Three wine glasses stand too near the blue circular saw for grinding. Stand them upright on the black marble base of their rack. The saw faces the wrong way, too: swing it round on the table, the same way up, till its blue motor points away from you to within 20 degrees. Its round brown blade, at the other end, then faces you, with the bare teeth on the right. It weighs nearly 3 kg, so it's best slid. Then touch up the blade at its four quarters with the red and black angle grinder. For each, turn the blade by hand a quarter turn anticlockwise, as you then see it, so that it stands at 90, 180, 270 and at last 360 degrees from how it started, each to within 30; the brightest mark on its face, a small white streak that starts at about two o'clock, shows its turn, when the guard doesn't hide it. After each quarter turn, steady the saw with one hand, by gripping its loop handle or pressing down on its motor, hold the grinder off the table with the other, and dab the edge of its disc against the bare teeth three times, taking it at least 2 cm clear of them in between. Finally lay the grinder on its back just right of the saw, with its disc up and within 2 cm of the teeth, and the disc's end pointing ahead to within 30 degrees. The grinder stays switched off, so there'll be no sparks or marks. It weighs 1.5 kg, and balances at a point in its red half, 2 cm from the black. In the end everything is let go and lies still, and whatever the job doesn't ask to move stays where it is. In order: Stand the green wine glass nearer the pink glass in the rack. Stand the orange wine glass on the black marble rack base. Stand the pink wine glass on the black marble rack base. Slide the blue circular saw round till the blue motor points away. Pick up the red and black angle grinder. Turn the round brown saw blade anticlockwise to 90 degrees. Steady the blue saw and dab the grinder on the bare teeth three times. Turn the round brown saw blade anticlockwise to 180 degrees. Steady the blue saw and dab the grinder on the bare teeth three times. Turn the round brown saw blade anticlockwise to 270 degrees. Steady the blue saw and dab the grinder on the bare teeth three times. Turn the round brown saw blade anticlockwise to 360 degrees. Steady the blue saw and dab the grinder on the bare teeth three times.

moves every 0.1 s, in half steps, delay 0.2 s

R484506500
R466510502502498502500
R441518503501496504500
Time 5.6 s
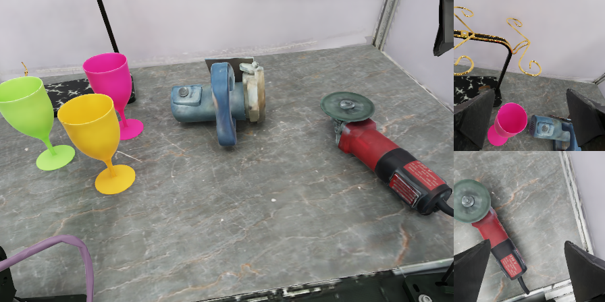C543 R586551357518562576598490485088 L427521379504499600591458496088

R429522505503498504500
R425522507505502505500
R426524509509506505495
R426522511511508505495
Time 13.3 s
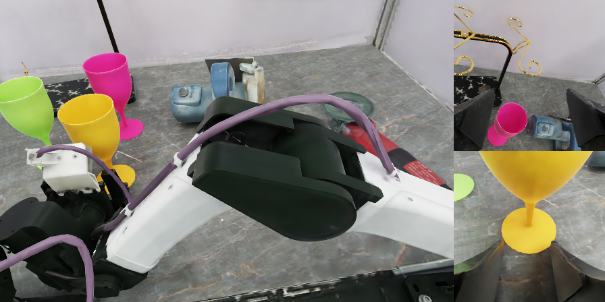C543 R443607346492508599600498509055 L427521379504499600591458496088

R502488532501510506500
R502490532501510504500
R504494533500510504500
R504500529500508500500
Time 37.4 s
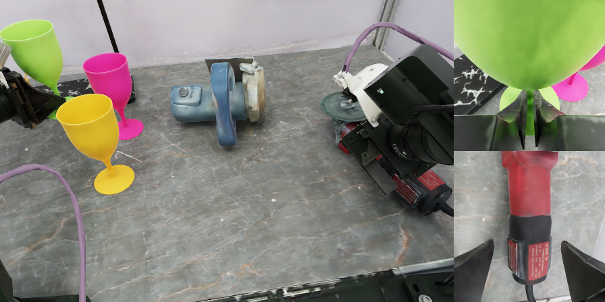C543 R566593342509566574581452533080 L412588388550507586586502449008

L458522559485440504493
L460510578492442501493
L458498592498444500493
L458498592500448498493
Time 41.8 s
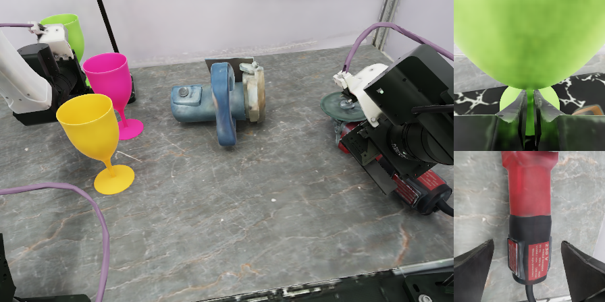C543 R566593342509566574581452533080 L400602437489509599599499511008

L500496500
hold
hold
L500504498
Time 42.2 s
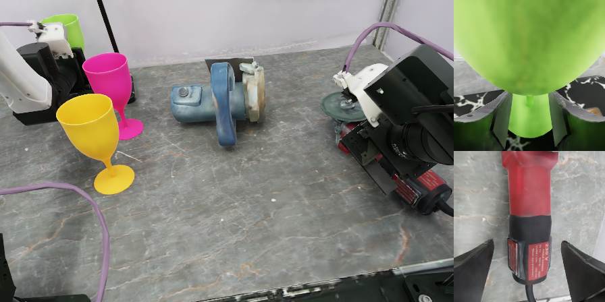C543 R566593342509566574581452533080 L400601438489507599599499511045

L502494486500500500506
L503482472500500500506
L505470446498500500508
L507452424498500500505
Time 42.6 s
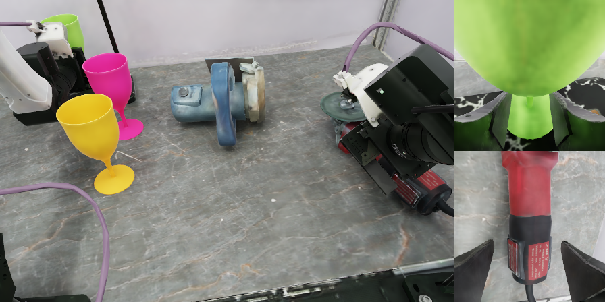C543 R566593342509566574581452533080 L400601438489507599599499511049

L504428434
L504424432508506503500
L505444424503510506500
L506476420495512505500
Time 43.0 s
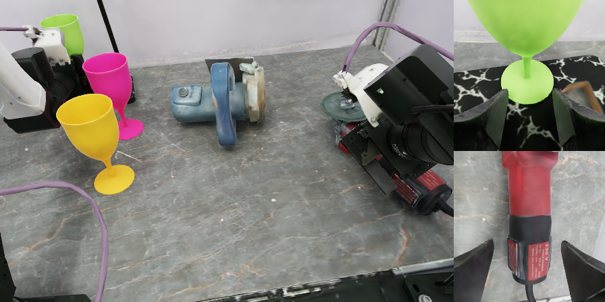C543 R566593342509566574581452533080 L402602428489512599599498511055

L502492416491520509500
L504494416491528511500
L509500410488534513500
L518500407488538513500
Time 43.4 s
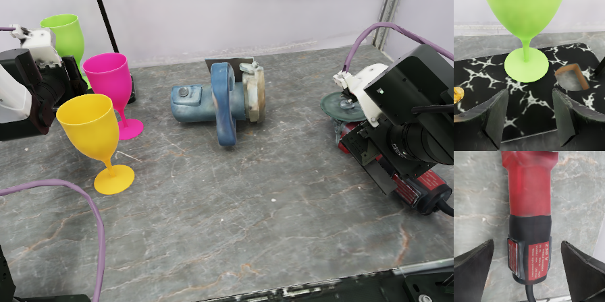C543 R566593342509566574581452533080 L403598417493514599600499507055

L528500407488540513500
L535508400489544511500
L532508421489536509500
L534510420491536507500
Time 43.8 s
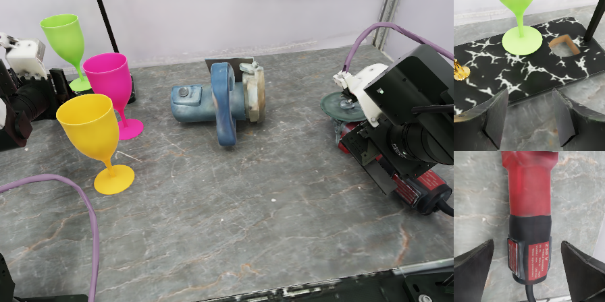C543 R566593342509566574581452533080 L403599404506519598600503493055

L539510414491538505500
L543512397491542505500
L535508414492534503500
L541506414496536501500
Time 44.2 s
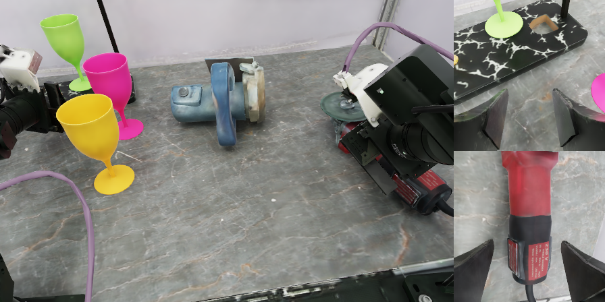C543 R566593342509566574581452533080 L406600394519522596598506479055

L550508409496540501500
L555514394494544499500
L547510413494536499500
L555508412497538496500
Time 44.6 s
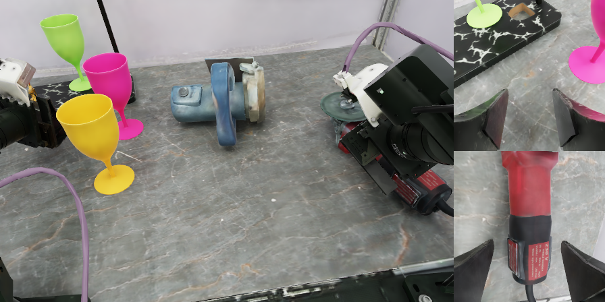C543 R566593342509566574581452533080 L409600383531523592594507466055

L562512407497540494500
L568518392495544491500
L559514411497536492500
L567514412498538488505
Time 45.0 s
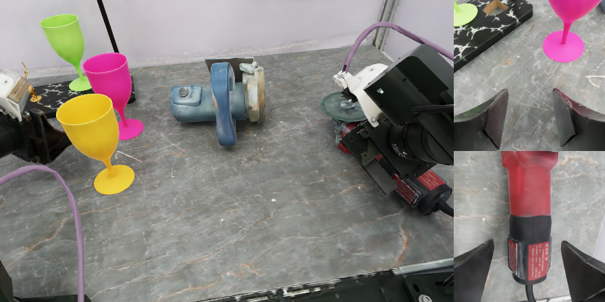C543 R566593342509566574581452533080 L413599375542523588589509455055

L576518407498540484505
L579520399496542481500
L569512414498534484500
L568514424496530481500
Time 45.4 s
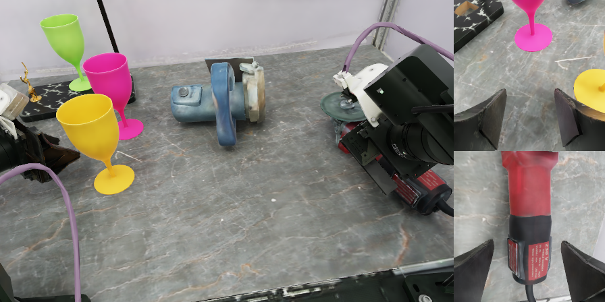C543 R566593342509566574581452533080 L419600365554522581582509443059

L567518430497526479500
L565520433495524477500
L560518439495522477500
L553516444493518477500
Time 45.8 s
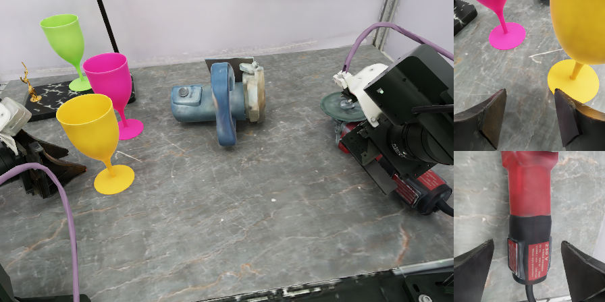C543 R566593342509566574581452533080 L425602358565520574574509433059

L549512450493516477500
L546508453495514477500
L546504455495514477500
L544502457495512477500
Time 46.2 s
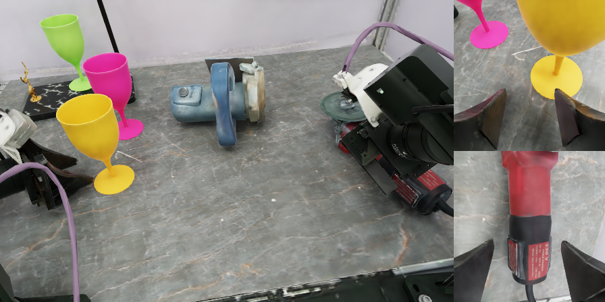C543 R566593342509566574581452533080 L429605354569519569570507429059

L544500457495512477500
L539498463495510477500
L534494466495508477500
L532492470495506479500
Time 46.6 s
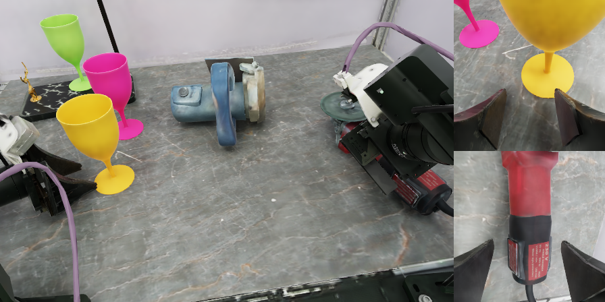C543 R566593342509566574581452533080 L431607352572518567567506426059

L530490471495506479500
L530490471495506479500
L528490471495506479500
L526492473494506481500
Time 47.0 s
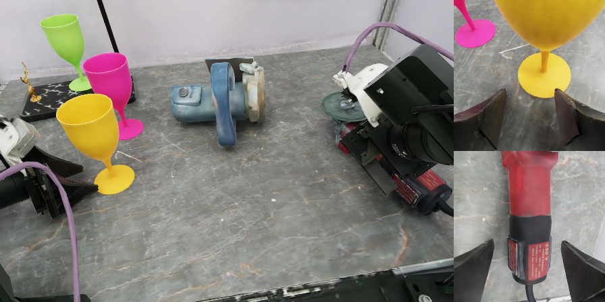C543 R566593342509566574581452533080 L432607352572518567567506426059

L523494479496504485500
L514496486497502490500
L507498493
L500496502
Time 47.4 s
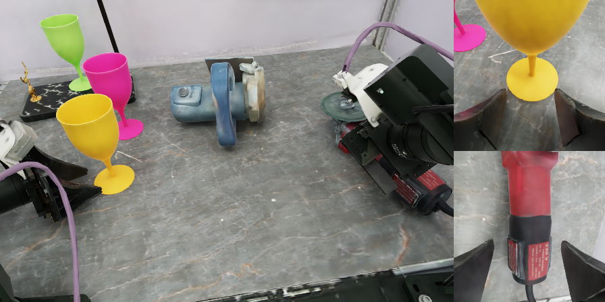C543 R566593342509566574581452533080 L435606348575513564565500424059

L496498503
L495500505
L495500505
L495500505
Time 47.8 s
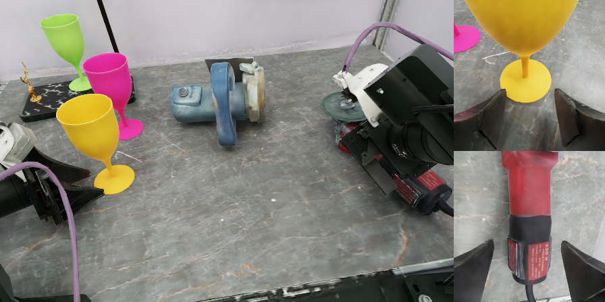C543 R566593342509566574581452533080 L436606347576512564565498424059

L496500503
L496500503
L496500503
L496500503
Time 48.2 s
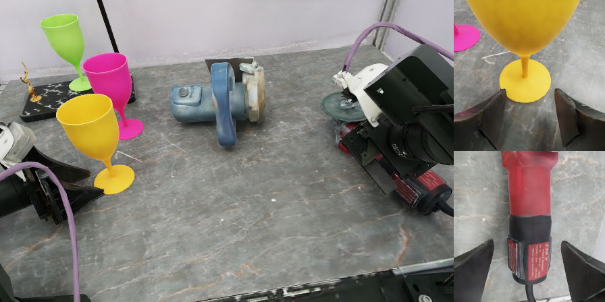C543 R566593342509566574581452533080 L436606347576512564565497424059

L496500503
L496500503
L496500503
L496500503
L498500504
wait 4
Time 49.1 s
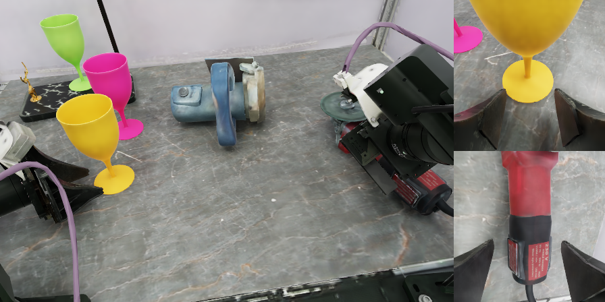C543 R566593342509566574581452533080 L436606348576512564565499424059

hold
L502502498
L502504496
L502504496
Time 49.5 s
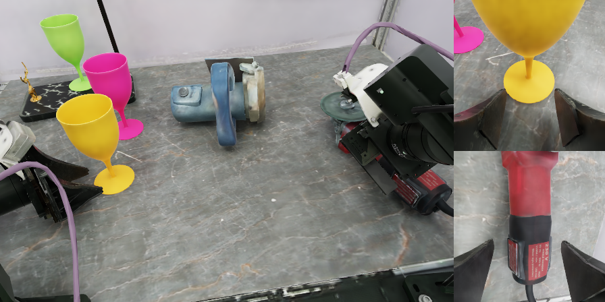C543 R566593342509566574581452533080 L435606348576512564565499424059

L504504499
L506504499498502500500
L511504505500504498500
L515504510500508496500
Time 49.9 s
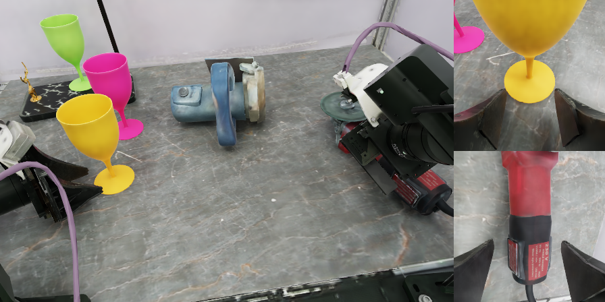C543 R566593342509566574581452533080 L435606349575512565565499424059

L521506513503510494500
L519506512503510494500
L520502515505510495495
L522498517505510495495
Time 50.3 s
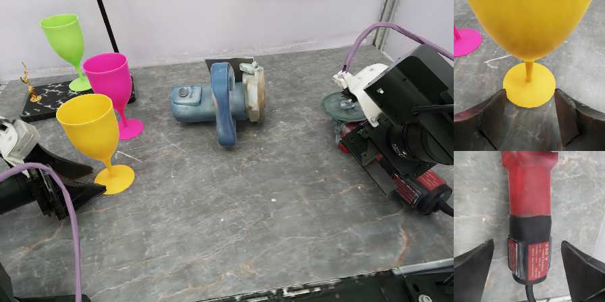C543 R566593342509566574581452533080 L437606350577511563563499423059

L519496512505508495500
L517494512504508497495
L512492514506508499495
L517494512504510499500
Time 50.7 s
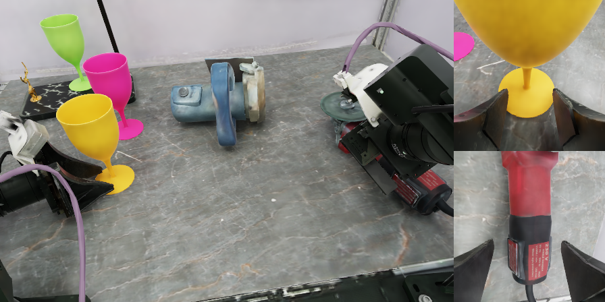C543 R566593342509566574581452533080 L440607352580509560560497420054

L519498510502510498500
L518498514502510498500
L514498516502508500500
L506498515504506500478
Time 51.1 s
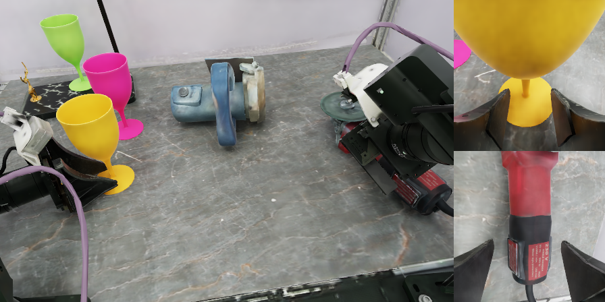C543 R566593342509566574581452533080 L442607353582508556557497418051

L501498512504502500478
L499500510502502500484
L499502508
L501502506
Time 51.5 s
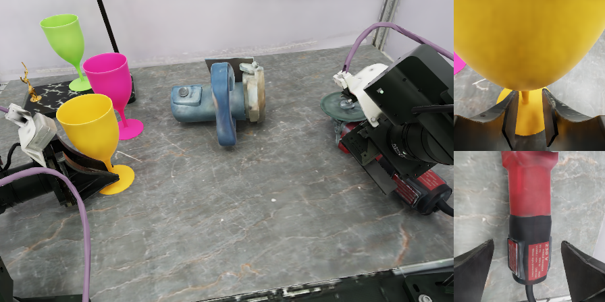C543 R566593342509566574581452533080 L444606354584507554555498416029

L501504504
L504504499
L502504498498500500472
L500500500500500500472
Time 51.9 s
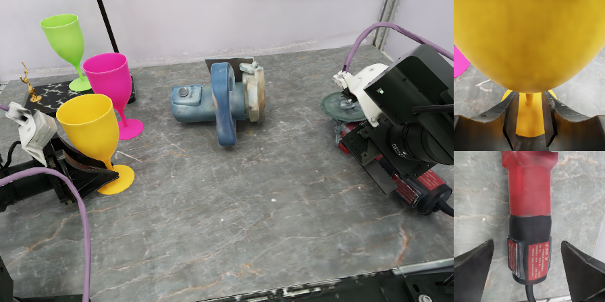C543 R566593342509566574581452533080 L443606355584507554554498416028

L500500500500500500484
L500500500500500500493
L500500500500500500493
L500500500500500500493
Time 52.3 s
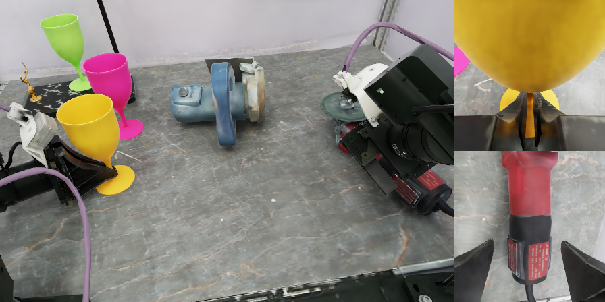C543 R566593342509566574581452533080 L444606355584507554554498416008

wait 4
L500488500
L500476500
L500448500
L500420502
L496416503500496502493
L494428503494490501493
L481468506486476500493
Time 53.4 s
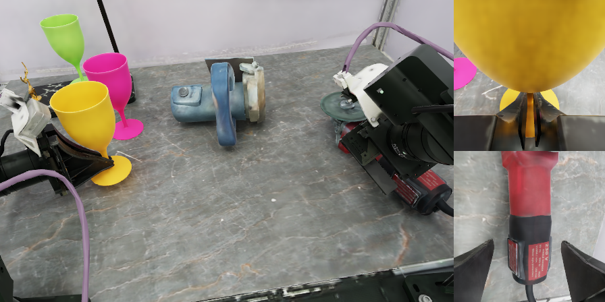C543 R566593342509566574581452533080 L443598356584506554554502416008

L470498512482464500493
L455518521482452502493
L446520528487446504493
L434510542495442507493
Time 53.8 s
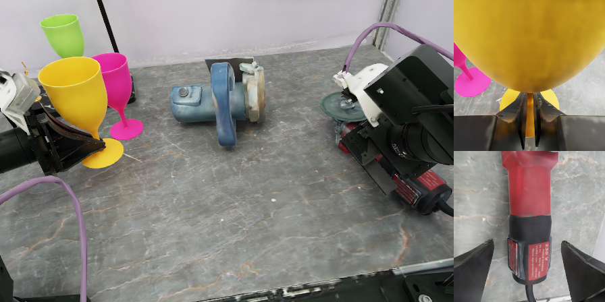C543 R566593342509566574581452533080 L441591357579509560561501420008

L425504551501438510493
L421500555503436508493
L418496556503434508493
L416486560505436507493
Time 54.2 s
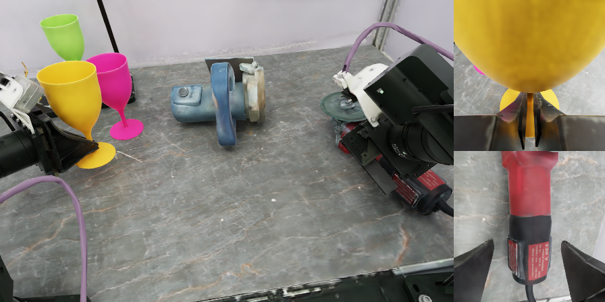C543 R566593342509566574581452533080 L435595361563516576577498436008

L416480562507436507493
L415476568509436505493
L412468576513434506493
L409456583517434506493
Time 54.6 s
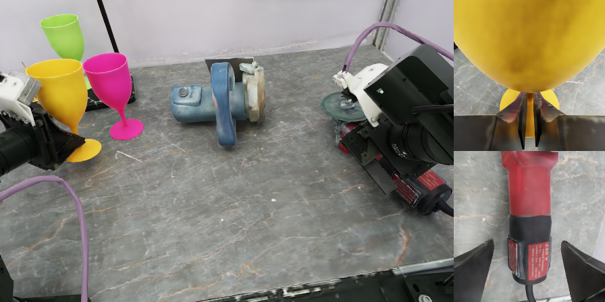C543 R566593342509566574581452533080 L425597367540521589591498460008

L407448587519432506493
L407442587522432505493
L406440589524432503493
L407442587526432503493
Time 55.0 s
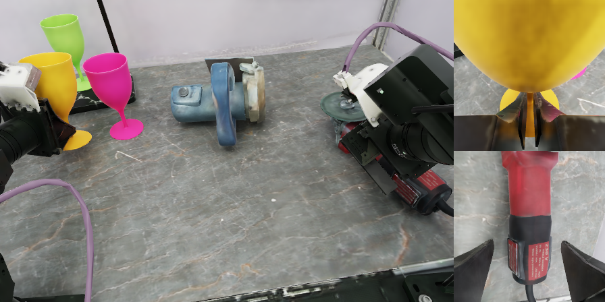C543 R566593342509566574581452533080 L416597377515522596599499484008

L409440587526432501493
L426442563526446501493
L430440564526450501493
L431444566526450501493
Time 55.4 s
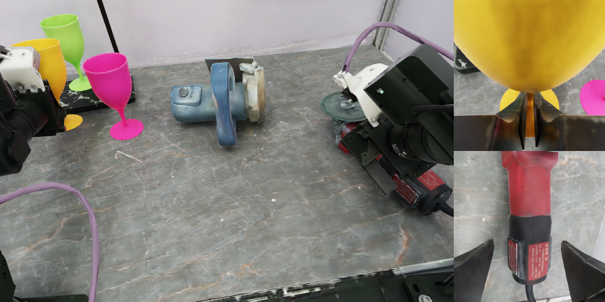C543 R566593342509566574581452533080 L407596389490520598600501510008

L445450556524460501493
L448460560524466501493
L446470558522470501493
L445478568522474501493
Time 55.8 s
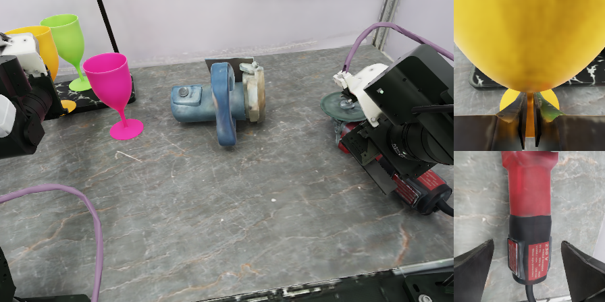C543 R566593342509566574581452533080 L401594398475516595597501525008

L451478567522480501493
L459474553522486503493
L468466534520488502493
L468462530520490502493
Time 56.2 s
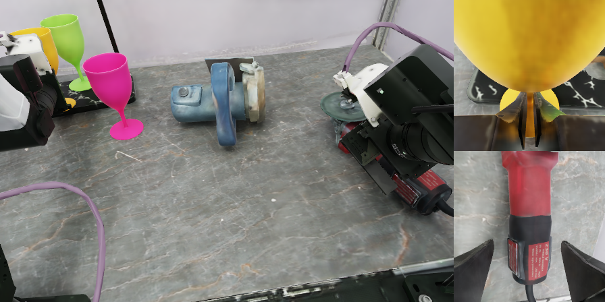C543 R566593342509566574581452533080 L396598406467516593594501533008

L470460529522490503493
L468462530520490502493
L469468526518490502493
L469464522518490502493
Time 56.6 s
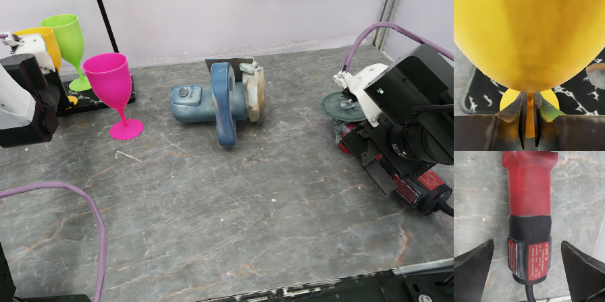C543 R566593342509566574581452533080 L395600411467515593594501534008

L469464522518490502493
L467468520518490502493
L468470518518490502493
L468468514516490502493
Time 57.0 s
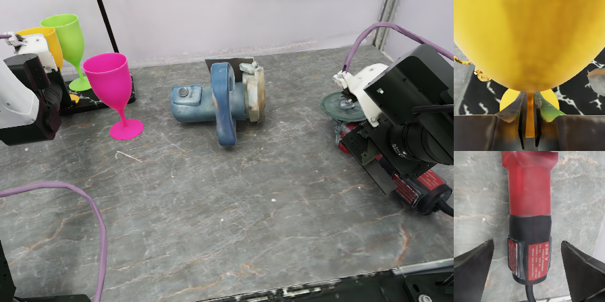C543 R566593342509566574581452533080 L395600414466514593594501534008

L469466508516490502493
L471466504516490502493
L471466503516490502493
L471466503516490502493
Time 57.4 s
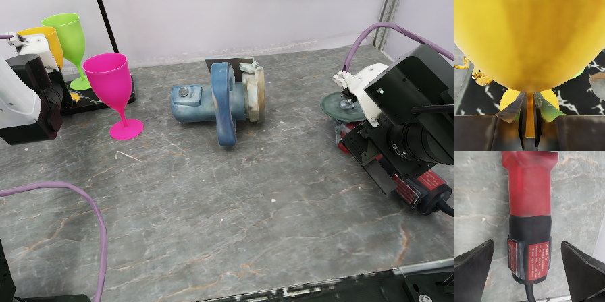C543 R566593342509566574581452533080 L394601416466513593594500534008

L471466503514490502493
L475466503514492502493
L481468506514494502493
L491472505512496501493
L500482504508500501493
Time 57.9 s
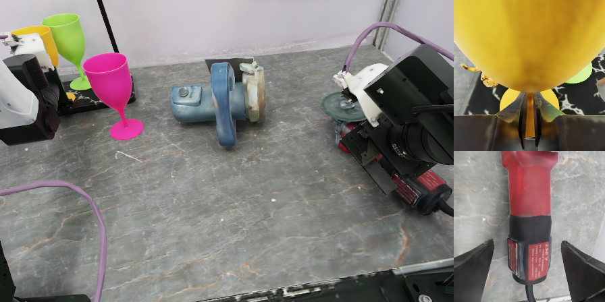C543 R566593342509566574581452533080 L391600416463511592593500537008

L502492502
hold
L504504500
L504504500
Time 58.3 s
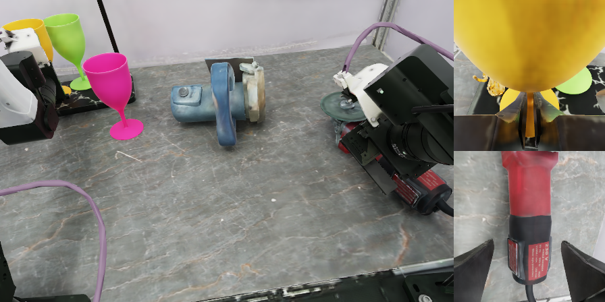C543 R566593342509566574581452533080 L390596417462506592592499538008

L504504500
L504504500
L504504500
L502504500
L502504498
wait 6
L500512498
L502520498
L502528498
L500530498
L500520500502500500509
L500504502
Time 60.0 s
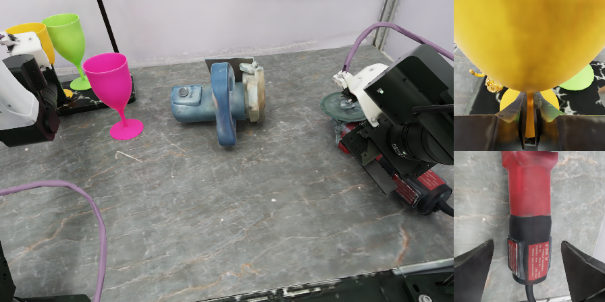C543 R566593343509566574581452533080 L390600416462508592592499538008

L500498502504500500537
L500498502504500500537
L500498502502500500527
hold
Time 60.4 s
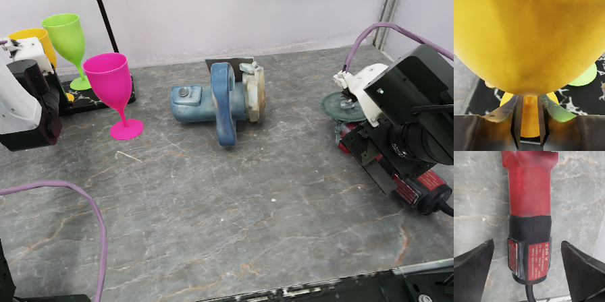C543 R566593343509566574581452533080 L390601416462508592592499538031

hold
hold
hold
L505490491502500500506
L509480479500500500506
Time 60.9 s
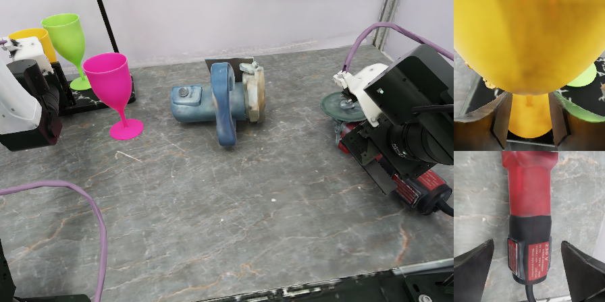C543 R566592343509566574581452533080 L390601416462507592592499538045

L520466454500500500509
L527452431500500500505
L524440436
L532434439508506501500
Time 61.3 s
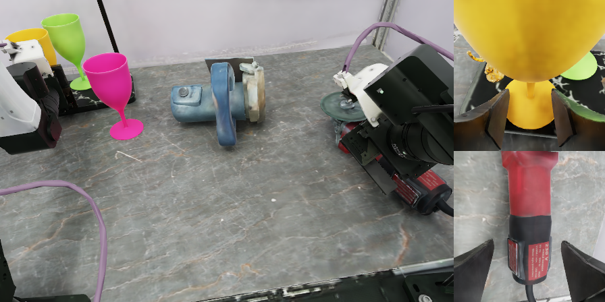C543 R566592343509566574581452533080 L391602412462510592592499538053

L540444434506512501500
L540464436502514500500
L548462437502528500500
L556456440504540502500
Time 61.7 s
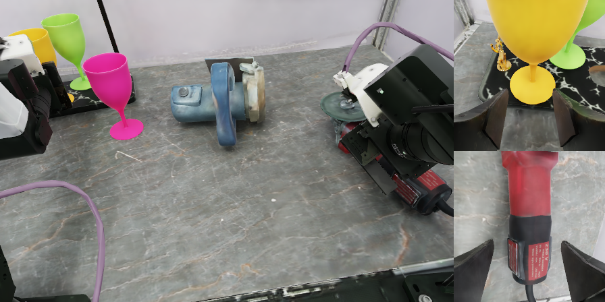C543 R566592343509566574581452533080 L393595404463508593593499537055

L565464433502550502500
L565468433504556502500
L568480440501558504500
L576494441500562504500
